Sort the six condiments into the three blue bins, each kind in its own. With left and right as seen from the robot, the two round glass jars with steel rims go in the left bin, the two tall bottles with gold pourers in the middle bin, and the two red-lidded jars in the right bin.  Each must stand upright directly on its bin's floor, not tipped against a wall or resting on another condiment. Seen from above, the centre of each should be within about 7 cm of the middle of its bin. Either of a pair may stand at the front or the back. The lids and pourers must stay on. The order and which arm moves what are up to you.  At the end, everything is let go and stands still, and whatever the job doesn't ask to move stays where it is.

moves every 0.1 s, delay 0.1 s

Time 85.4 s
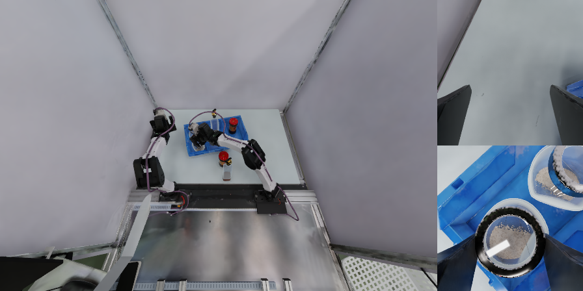C559 R459719394433562540551499586080 L406697411469547583594501534087

R499504504
R499505503
R500506503
R501507502
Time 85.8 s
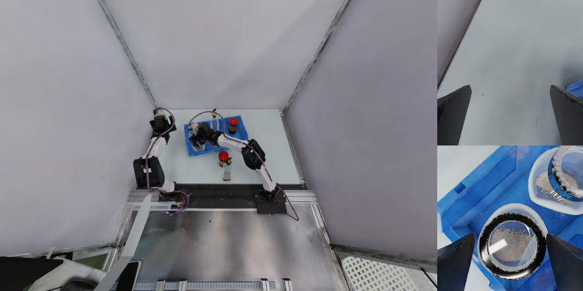C559 R458718394431560540550500586081 L406697411469547583594501534087

R502508502
R502509500
R501509499
R501508498
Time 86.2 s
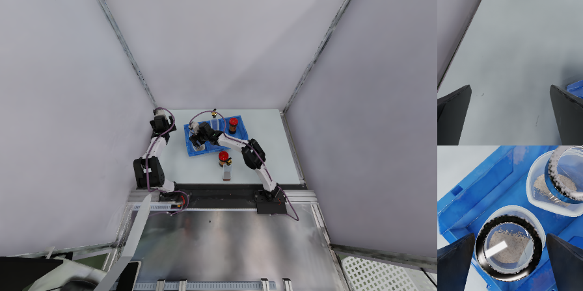C559 R458719395431560540550500587081 L406697411469547583594501534087

R501505498
R501503498
R502503498
R502503498
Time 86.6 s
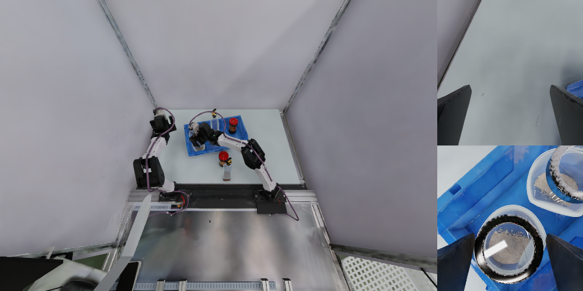C559 R458719395431560540550500587081 L406697411469547583594501534087

R502502498
R502503498
R502503498
R502503498
R502502498
R502502498
R502502498
R502502498
R502502498
R502502498
R502502498
R502502498
R501502498
R501502498
R502502498
R502502499
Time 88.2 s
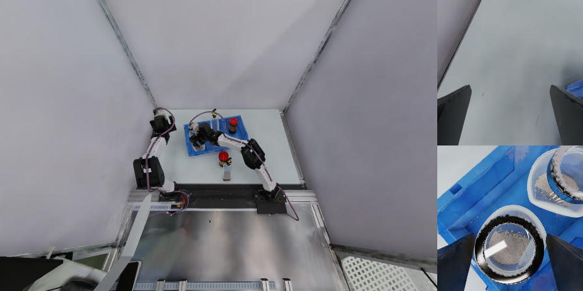C559 R458719395431560539549500587081 L406697411469547583594501534087

R502501499
R502501499
R502501499
R502501499
R502502499
R502502499
R501501499
R506489497
R510477494
R520461488500498499500
R527447485500496499500
R531444484502493502507
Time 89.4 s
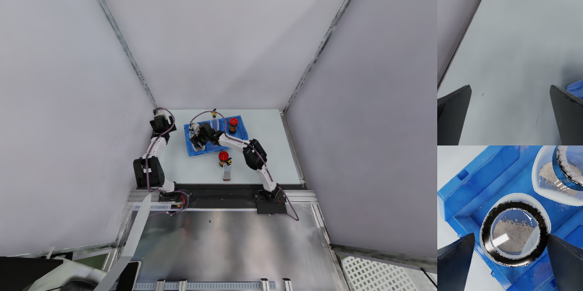C559 R465715388434567534548503588081 L406697411469547583594501534087

R532444487505492505507
R530447488508490507505
R515455495509491508500
R511456495511490512500
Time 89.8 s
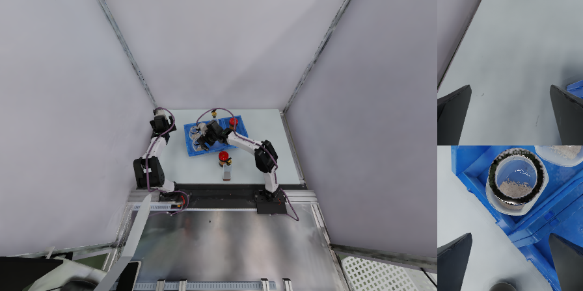C559 R478708382435570529545505589087 L406697411469547583594501534087

R511457493512490514500
R520457490513490515500
R507450501515492517500
R504445504517492520500
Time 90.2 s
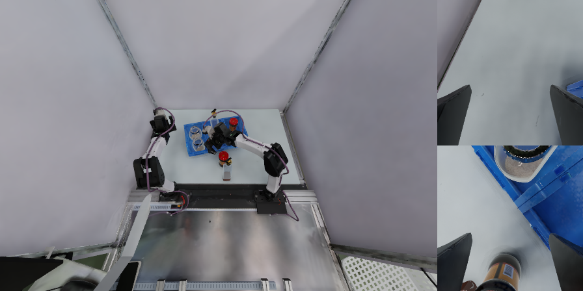C559 R489709374434571524542507591087 L406697411469547583594501534087

R505447502518492521500
R515454496517492521500
R507454502516493519500
R505449504518493520500
